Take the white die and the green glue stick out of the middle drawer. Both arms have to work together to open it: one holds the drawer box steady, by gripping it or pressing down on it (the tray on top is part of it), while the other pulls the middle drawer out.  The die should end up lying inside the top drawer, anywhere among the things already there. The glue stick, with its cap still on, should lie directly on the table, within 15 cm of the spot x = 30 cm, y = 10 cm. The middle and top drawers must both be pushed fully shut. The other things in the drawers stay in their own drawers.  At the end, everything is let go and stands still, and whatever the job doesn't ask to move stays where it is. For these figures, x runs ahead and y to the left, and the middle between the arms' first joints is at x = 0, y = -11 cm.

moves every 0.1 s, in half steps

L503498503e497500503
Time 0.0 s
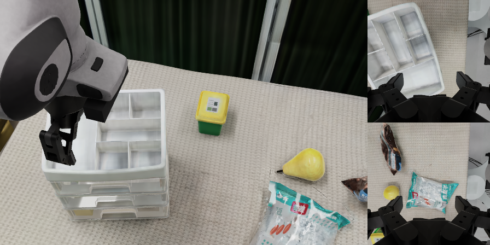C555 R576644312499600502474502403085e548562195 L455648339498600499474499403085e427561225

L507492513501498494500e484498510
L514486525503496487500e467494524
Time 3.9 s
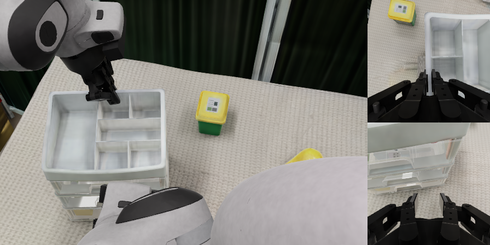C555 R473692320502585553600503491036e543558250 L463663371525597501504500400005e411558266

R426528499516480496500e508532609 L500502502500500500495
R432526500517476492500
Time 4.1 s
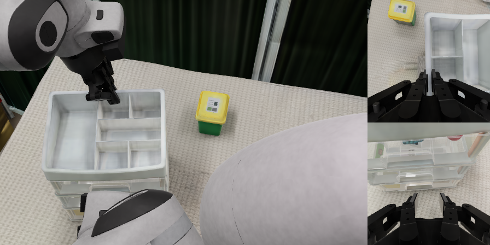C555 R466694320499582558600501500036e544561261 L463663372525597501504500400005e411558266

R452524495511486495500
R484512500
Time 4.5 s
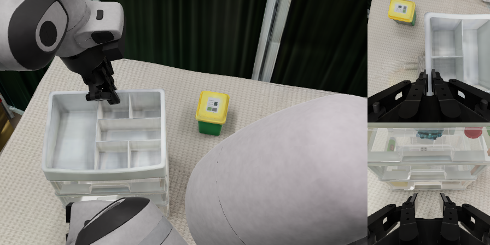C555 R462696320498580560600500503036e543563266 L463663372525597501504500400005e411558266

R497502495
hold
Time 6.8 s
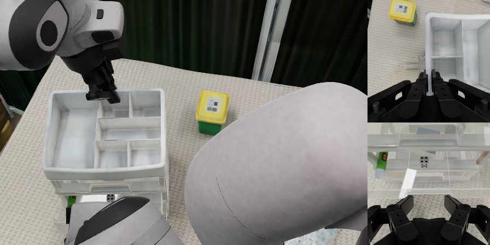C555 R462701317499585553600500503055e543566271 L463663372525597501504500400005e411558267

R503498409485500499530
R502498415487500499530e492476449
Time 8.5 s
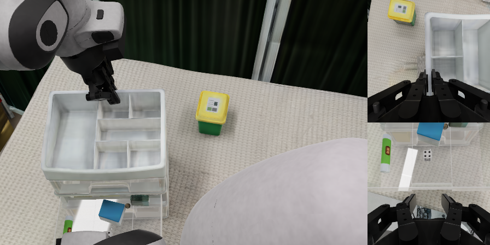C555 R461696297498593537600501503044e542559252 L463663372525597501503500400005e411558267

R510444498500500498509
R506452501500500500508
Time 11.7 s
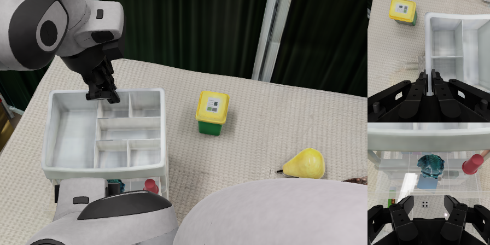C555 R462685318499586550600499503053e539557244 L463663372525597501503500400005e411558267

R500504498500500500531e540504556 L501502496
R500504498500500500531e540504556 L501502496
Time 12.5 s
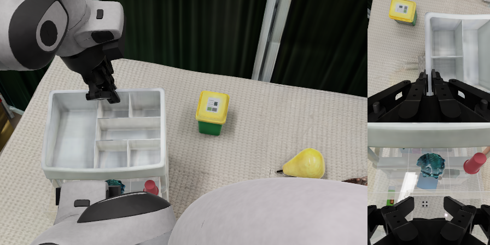C555 R461689317499587549600500503051e537558245 L463663372525597501503500400005e411558267

R484534461480500501514 L501502496
R490518486487500499481 L501502496
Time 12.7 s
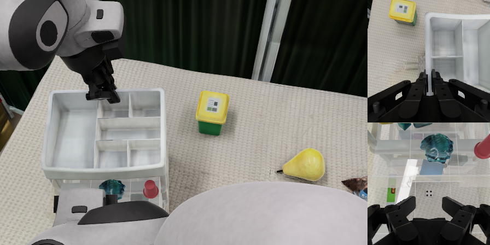C555 R459692313499590543600500503052e534559246 L463663372525597501503500400005e411558267

R498524507496500499482 L501502496
R505542519500500498475e448518498 L501502496
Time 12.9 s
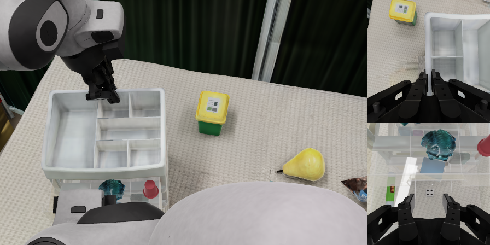C555 R459695314499591542600499503041e531560247 L463663372525597501503500400005e411558267

R501538520500500500484e445518493 L501502496
R499520513502500500493e461512485 L501502496
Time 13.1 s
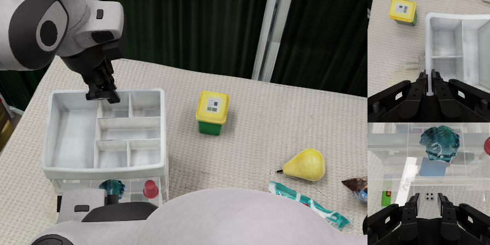C555 R459698315499591542600499503030e527561246 L463663372525597501503500400005e411558267

R499512506 L501502496
R506502507500500500470 L501502496
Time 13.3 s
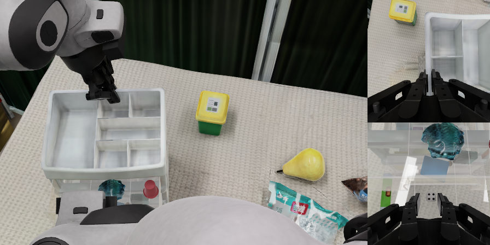C555 R459699316500590543600499503028e525562245 L463663372525597501503500400005e411558267

R505498505498500500470 L501502496
R504500501498500500473 L501502496
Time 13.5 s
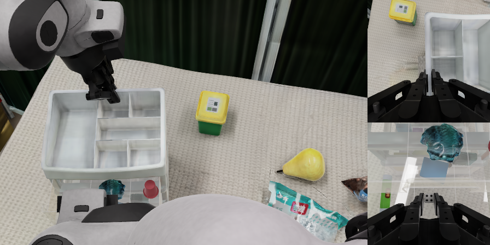C555 R459699316499591542600499503016e525562246 L463663372525597501503500400005e411558267

R504500501500500500482 L501502496
R504500501500500500485 L501502496
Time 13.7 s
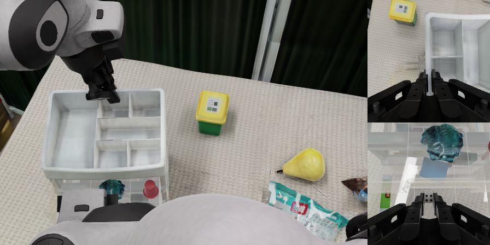C555 R459699316499591543600499503014e525562246 L463663372525597501503500400005e411558267

R504500501500500500485 L501502496
R502500501500500500485 L501502496
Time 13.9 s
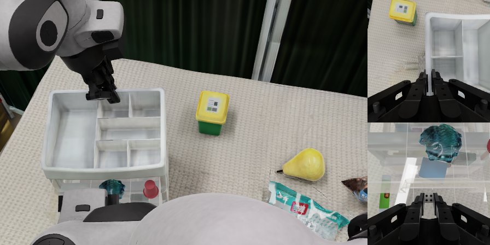C555 R459699316499591542600499503015e525562246 L463663372525597501503500400005e411558267

L501502496
L501502496
L501502496
R499474488 L501502496
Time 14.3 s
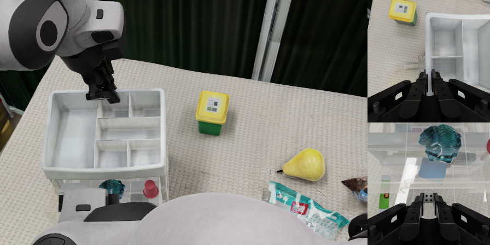C555 R459698316499591542600500503015e526561245 L463663372525597501503500400005e411558267

R500450475 L501502496
R497406472491500506490 L501502496
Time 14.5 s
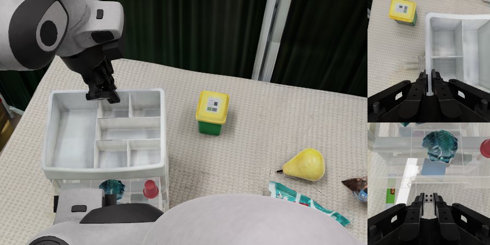C555 R458692313498591542600501503015e533559244 L463663372525597501503500400005e411558267

R492384475480500511490 L501502496
R486382493471498517490 L501502496
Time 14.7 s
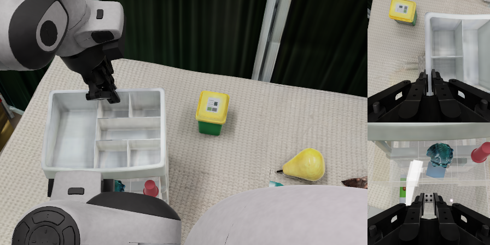C555 R457679312492594535600507503015e544556243 L463663372525597501503500400005e411558267

R482394502469496518490 L501502496
R476434528480498513490 L501502496
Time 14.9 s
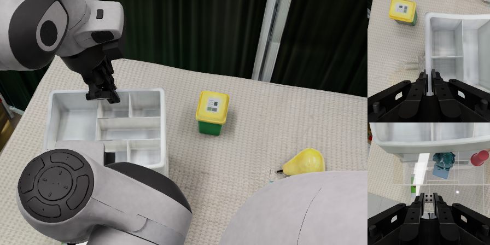C555 R455668313486596525599514503015e551555242 L463663372525597501503500400005e411558267

R477462549489498505490e487504515 L501502496
R475496558e450508514 L501502496
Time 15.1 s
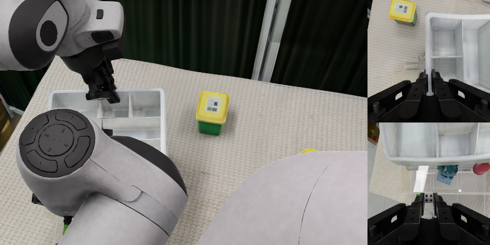C555 R453666318484596523599516503015e549555243 L463663372525597501503500400005e411558267

R473508560 L501502496
R478538546 L501502496
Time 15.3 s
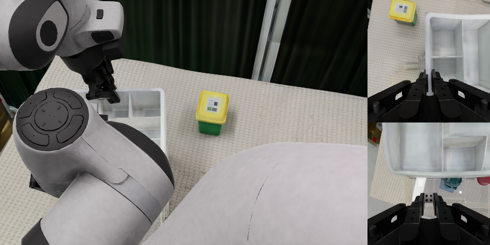C555 R451667324485596522599515503015e542556244 L463663372525597501503500400005e411558267

R480562527 L501502496
R485568514 L501502496
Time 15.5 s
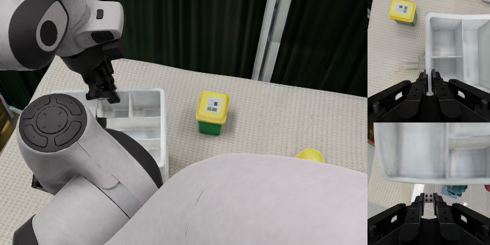C555 R450674327485596522599515503015e534558244 L463663372525597501503500400005e411558267

R486554512 L501502496
R490534511 L501502496
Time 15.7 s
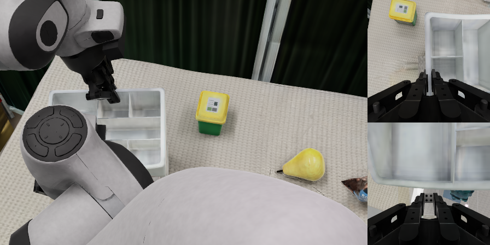C555 R449679328485596522599515503015e529560244 L463663372525597501503500400005e411558267

R494526508 L501502496
R495514503e476508494 L501502496
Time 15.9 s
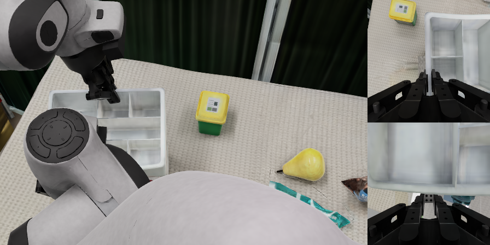C555 R448682328485596522599515503015e526561244 L463663372525597501503500400005e411558267

R494504501e486504491 L501502496
R496498499 L501502496
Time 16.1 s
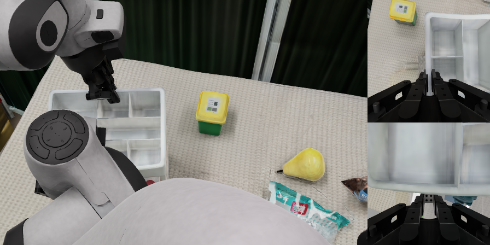C555 R448682328484596522599516503015e525561243 L463663372525597501503500400005e411558267

L501502496
L501502496
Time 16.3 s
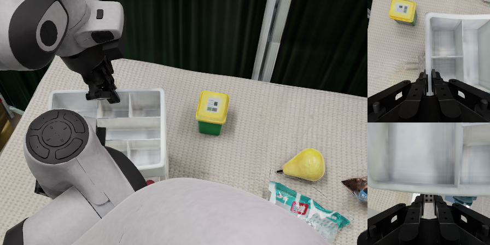C555 R448682328484596522599515503015e525561243 L463663372525597501503500400005e411558267

L501502496
L501502496
L501502496
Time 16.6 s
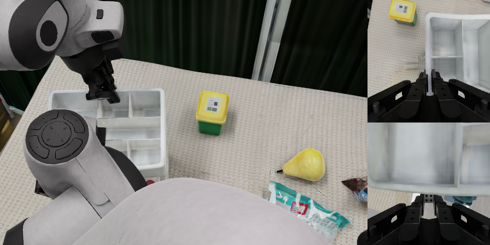C555 R448682328484596522599515503015e525561243 L463663372525597501503500400005e411558267

R498500500500500500514 L501502496
R498500500500500500509 L501502496
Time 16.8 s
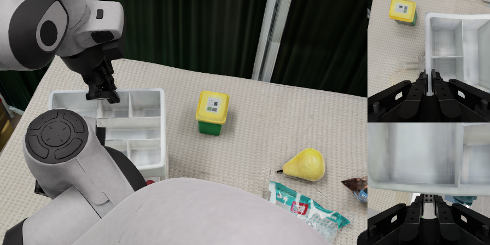C555 R448682328484596522599515503018e525561243 L463663372525597501503500400005e411558267

R504466493500502500509 L501502496
R511434485 L501502496
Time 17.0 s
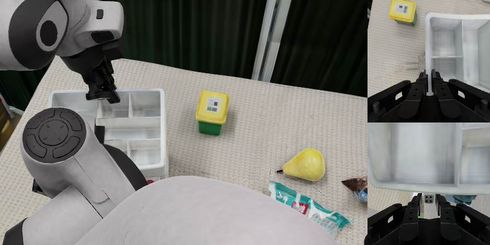C555 R448678328485596523599515503023e528560243 L463663372525597501503500400005e411558267

R517410477 L501502496
R522416478 L501502496
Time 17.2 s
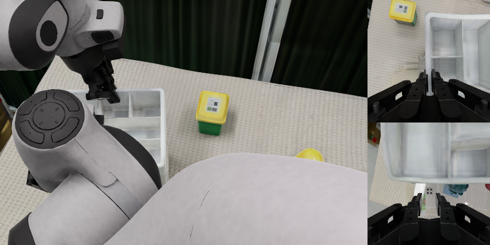C555 R450668326484596522599516503023e539557244 L463663372525597501503500400005e411558267

R512458489 L501502496
R500492492 L501502496
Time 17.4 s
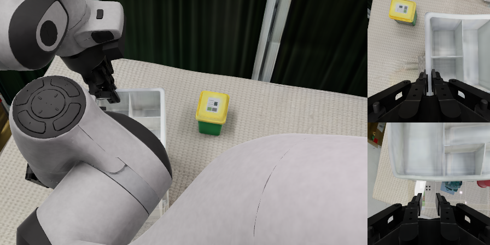C555 R451664325484596522599515502023e545556245 L463663372525597501503500400005e411558267

R498512499 L501502496
R496506499 L501502496
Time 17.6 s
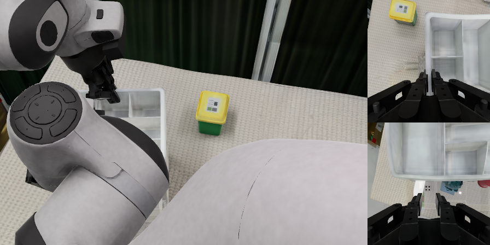C555 R451665325485596523599515502023e543556244 L463663372525597501503500400005e411558267

L501502496
L501502496
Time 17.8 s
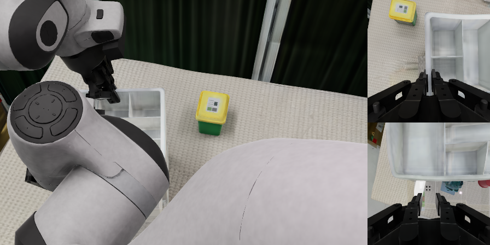C555 R450665325485596522599515502023e543556244 L463663372525597501503500400005e411558267

L501502496
L501502496
L501502496
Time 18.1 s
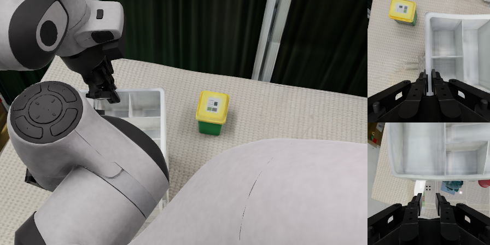C555 R450665325485596522599515502023e544556244 L463663372525597501503500400005e411558267

L501502496
R501498498e504500501 L501502496
R504498491501498498500e513498503 L501502496
R508496482503498495500e524498505 L501502496
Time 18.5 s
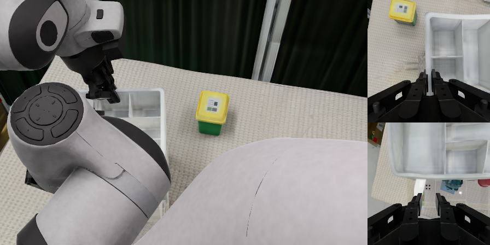C555 R451665323485596523599514503023e545556245 L463663372525597501503500400005e411558267

R514496474502502491500e533498509 L501502496
R518496471504502491500e539498515 L501502496
